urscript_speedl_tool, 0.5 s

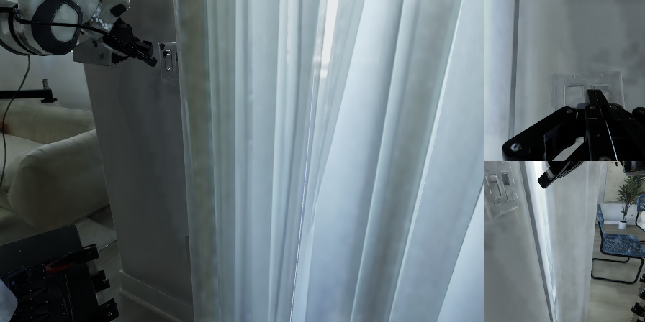R -255 71 887, 40 57 72, -85 -5 52, 0. Camera 500, -1 39 92, 100 1 0

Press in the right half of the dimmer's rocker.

speedl(in_tool([-0.014, 0.008, 0.012, -0.02, -0.07, -0.05]), a=5)
rq_move(254)
